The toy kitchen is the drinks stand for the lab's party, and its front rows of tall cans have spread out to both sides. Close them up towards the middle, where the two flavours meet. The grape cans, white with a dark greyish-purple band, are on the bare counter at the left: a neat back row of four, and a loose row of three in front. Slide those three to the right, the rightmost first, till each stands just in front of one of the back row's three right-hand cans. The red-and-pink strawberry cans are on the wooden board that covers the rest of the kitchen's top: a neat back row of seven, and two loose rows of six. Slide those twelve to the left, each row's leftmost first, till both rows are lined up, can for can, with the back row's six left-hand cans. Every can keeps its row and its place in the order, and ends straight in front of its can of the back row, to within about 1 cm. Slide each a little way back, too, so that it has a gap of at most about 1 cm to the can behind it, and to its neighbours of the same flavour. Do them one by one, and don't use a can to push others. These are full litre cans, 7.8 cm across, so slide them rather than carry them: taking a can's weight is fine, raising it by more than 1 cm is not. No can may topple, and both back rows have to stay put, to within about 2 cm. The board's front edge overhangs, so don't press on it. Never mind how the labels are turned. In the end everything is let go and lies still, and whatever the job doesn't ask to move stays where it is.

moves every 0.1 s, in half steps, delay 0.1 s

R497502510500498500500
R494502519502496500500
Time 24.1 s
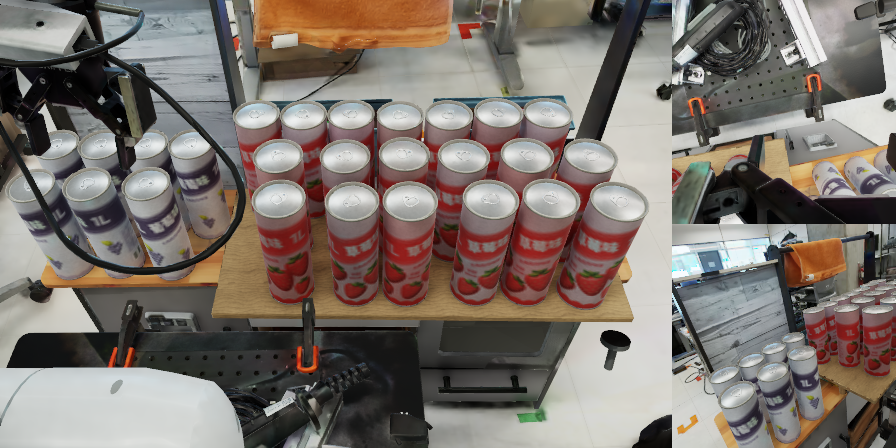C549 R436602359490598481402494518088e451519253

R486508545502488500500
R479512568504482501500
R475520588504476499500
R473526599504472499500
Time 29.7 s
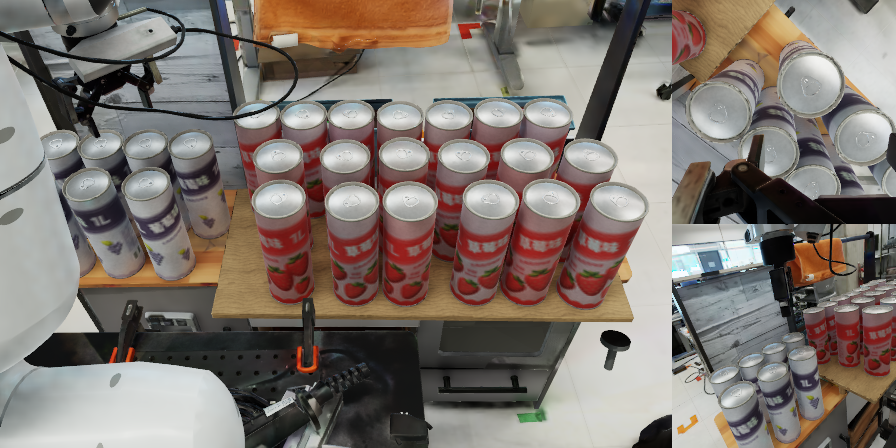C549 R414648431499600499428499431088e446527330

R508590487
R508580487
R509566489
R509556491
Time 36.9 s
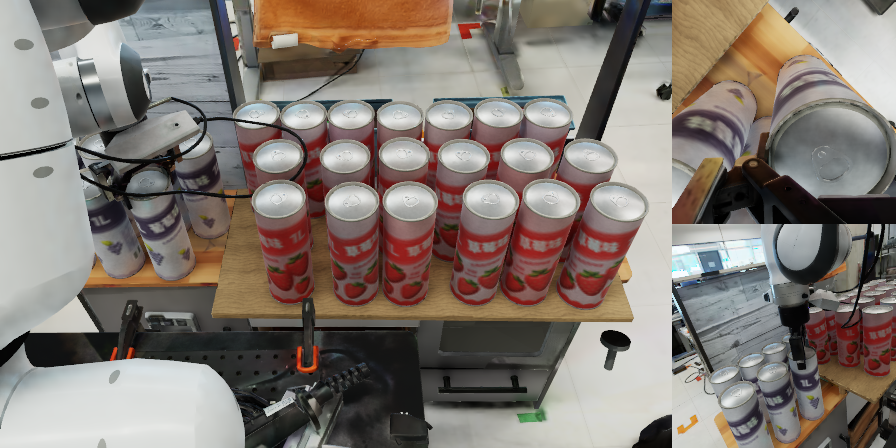C549 R416682428501600500427500431079e443539344

R500488500
R500490500
R498490502
R498492502
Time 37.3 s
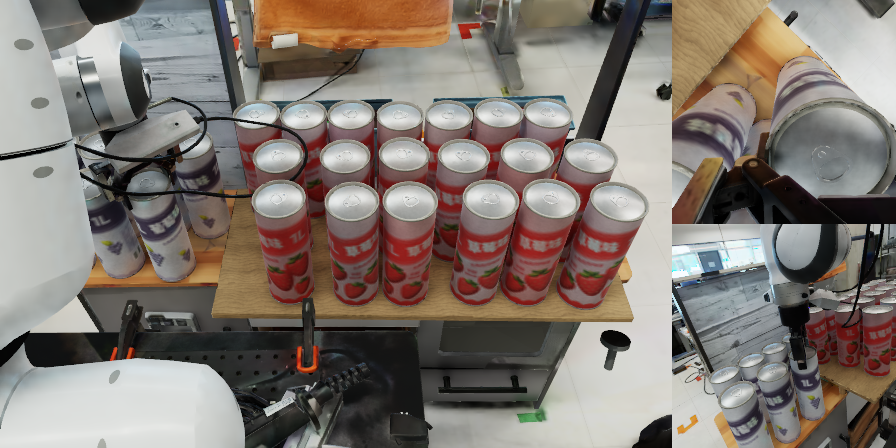C549 R416682427501600499427500431079e444539344

R498492502
R498494502
R498494502
R498494502
R498494502
R498494502
R498494502
R498494502
R498494502
R498494502
R498496502
R498496500
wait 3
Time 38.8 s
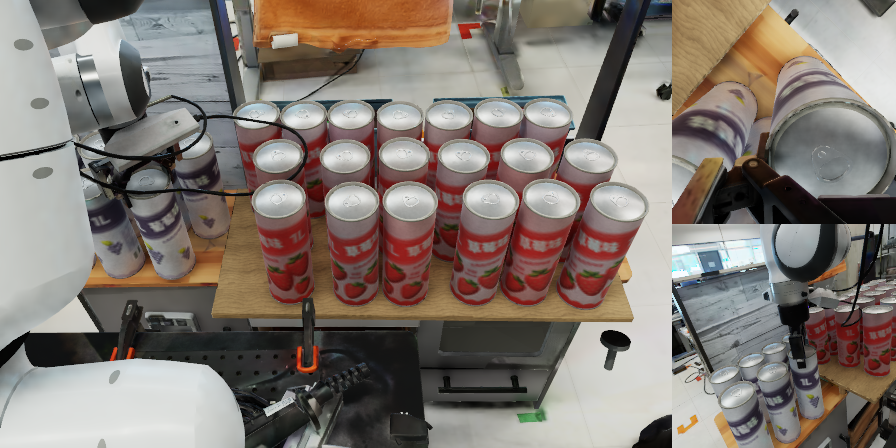C549 R416681428501600499427500432079e444539344

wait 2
R506502499
R512502502
R524502505
R531502510
R539504513
R543504513
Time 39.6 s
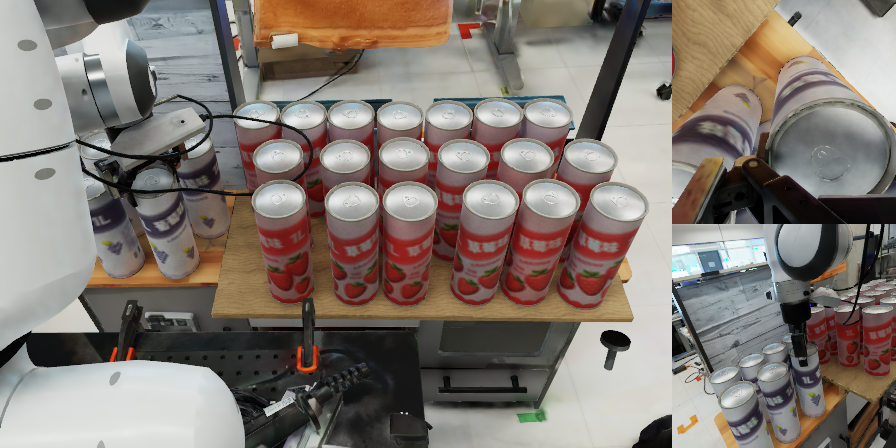C549 R419681428501600499427500432079e445539344

R531504512
R529504512
R523504513
R519506512
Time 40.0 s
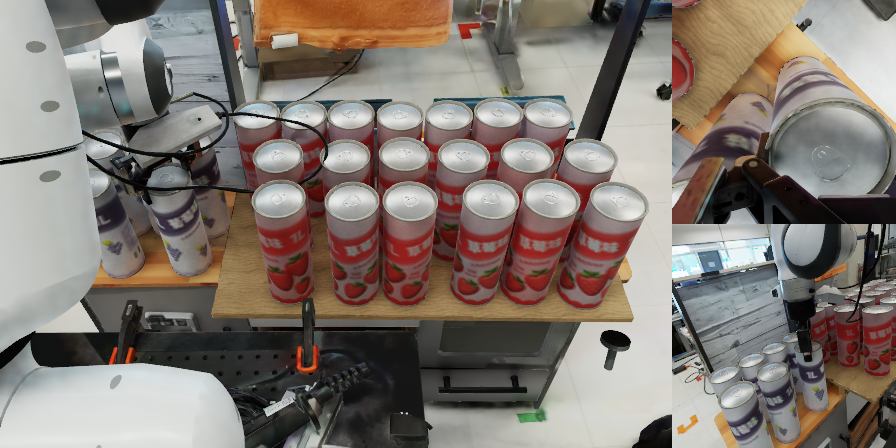C549 R424681430500600499427500432079e447539345

R519506512
R518506514
R516506514
R514504514
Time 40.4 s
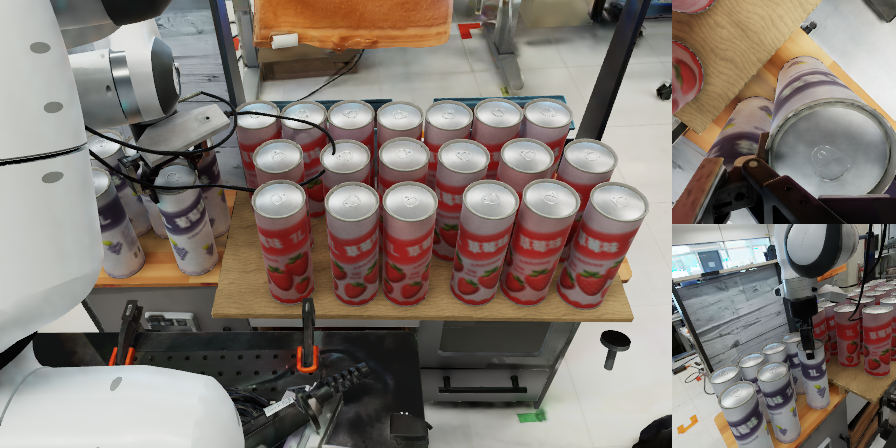C549 R427681430500600499427500432079e448539345

R512504514
R508504513
R506504513
R502504512
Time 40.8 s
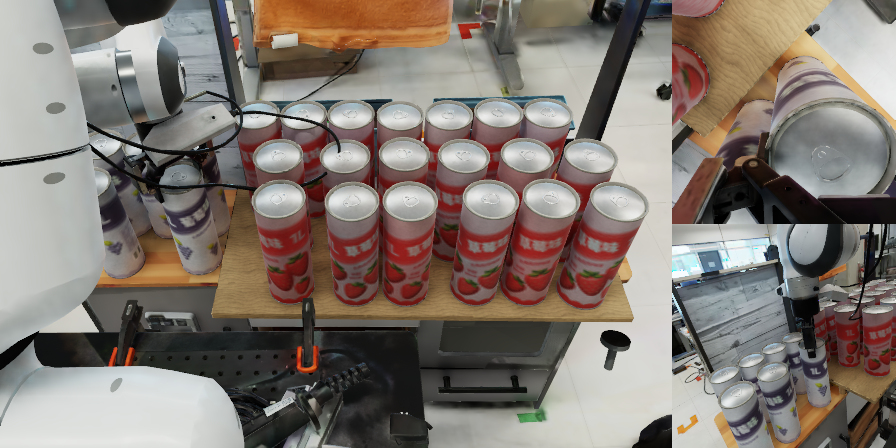C549 R429681430500600499427500432079e449539345

R500506512
R500506512
R500508512
R500508512
R501510510
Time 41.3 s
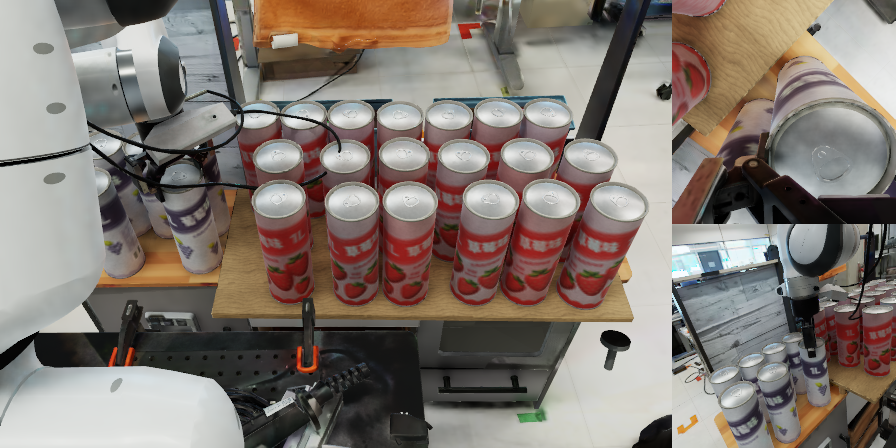C549 R429681431500600499427500432079e449539345

R501510508
R501512508
R501510506
R501508506
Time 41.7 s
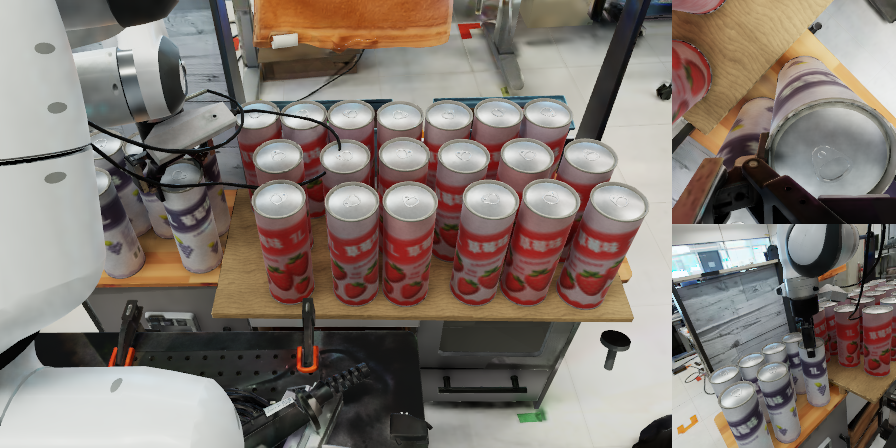C549 R429681431500600500427500431079e449539345

R501504504
hold
hold
R502504498
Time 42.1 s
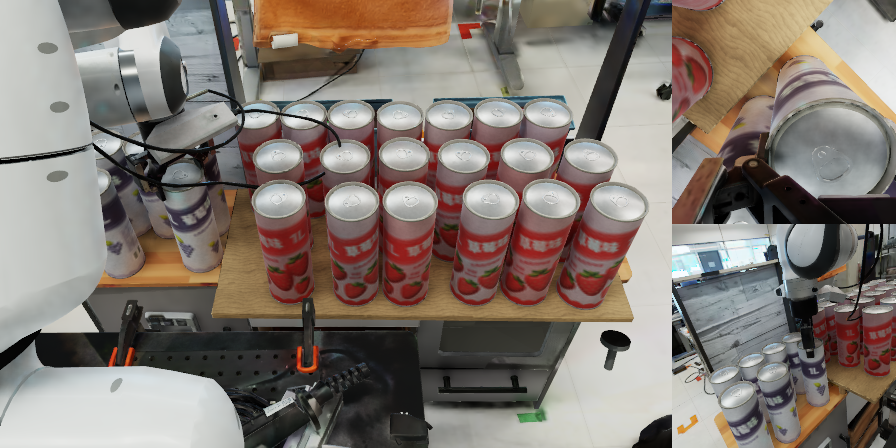C549 R429682432500600500427500431079e449540346

R502502498
R502502498
R502502498500500498514
R502500498500500498510
R502498498500500498510
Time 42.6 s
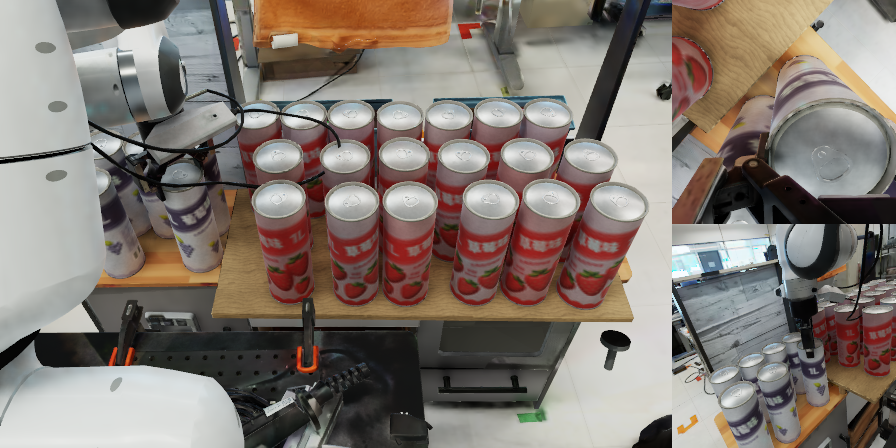C549 R429682433500600500427500431083e449540346

R503498492
R502494484
R502486484
R502474482
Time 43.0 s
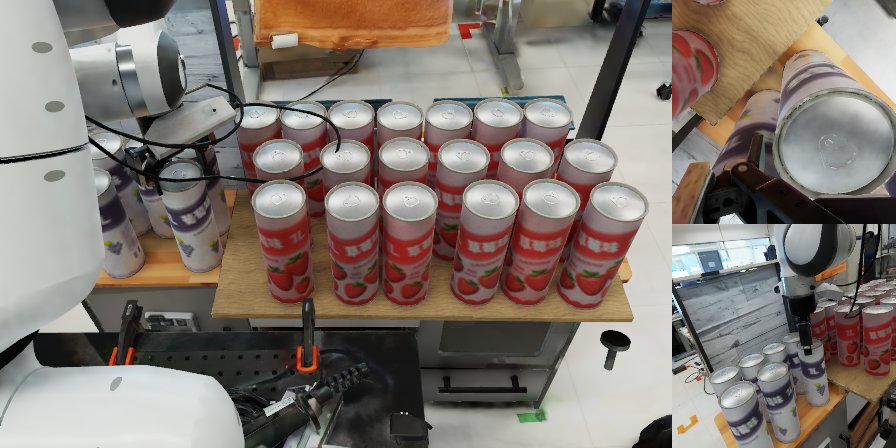C549 R429680434501600501427501431089e449539345

R503464480
R501458480
R501456478
R483464474
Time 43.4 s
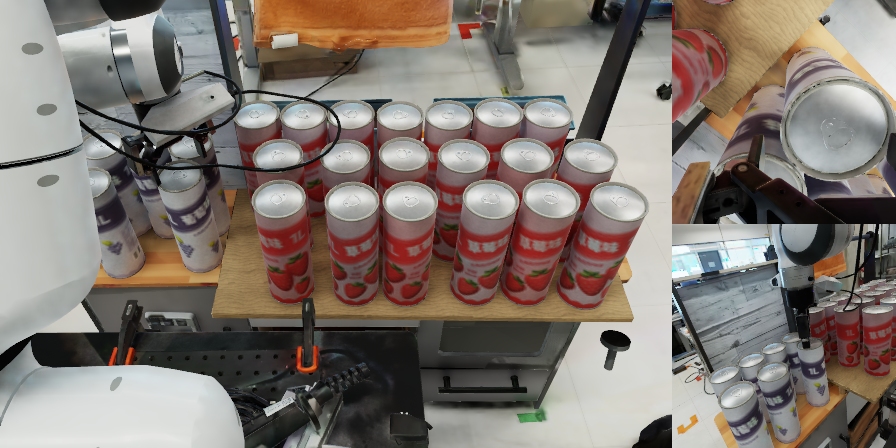C549 R429674435501600502427502431089e448537343

R466476469494500501500
R434496463494500501500
R410510460494500501500
R418518463494502501500
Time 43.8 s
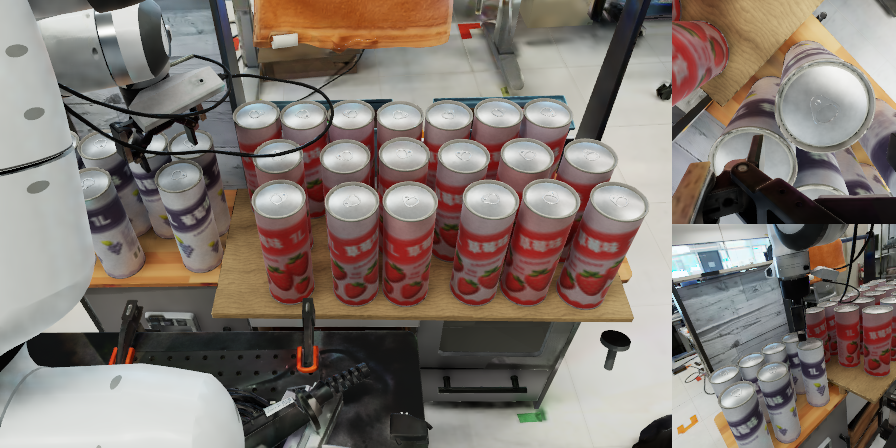C549 R425668435501600502428503430089e447534340

R414522465494504501500
R415526469494506501500
R421528474494506501500
R416532475494506501500
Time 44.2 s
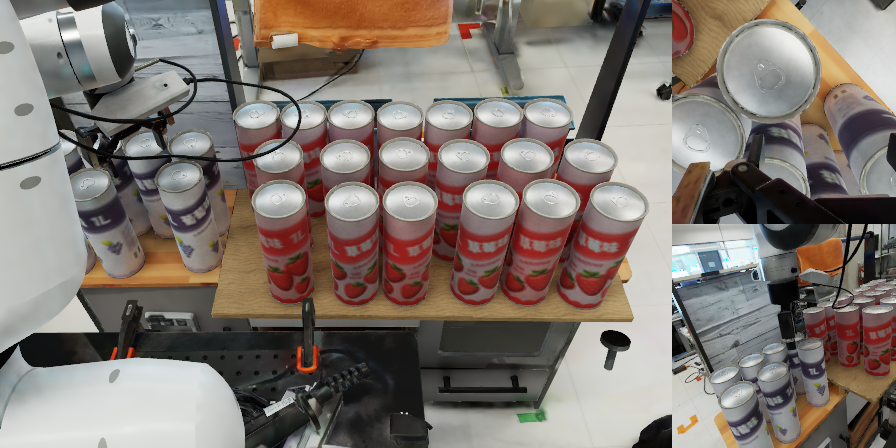C549 R414668433501600502429502429089e444534339

R420534480494506501500
R426536481494506499500
R448532483494506499500
R456532484494504499500
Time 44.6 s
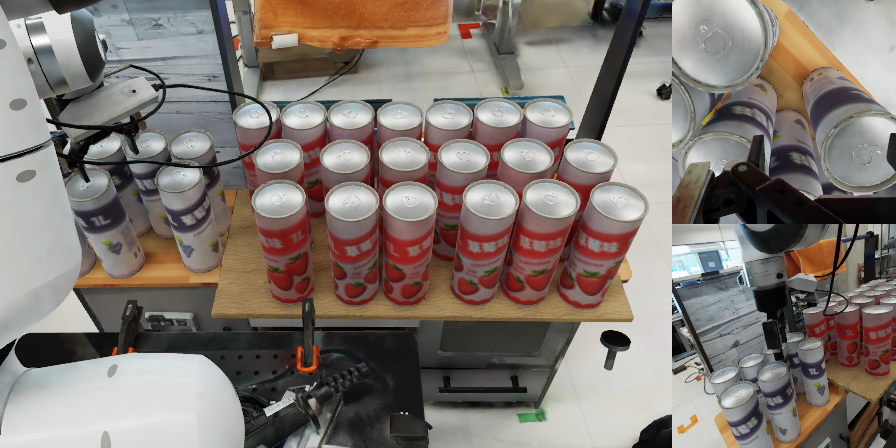C549 R401669431500600502429501430089e439536340

R464530485494504499500
R466530486494504499500
R468530486494506497500
R472530484496506498500
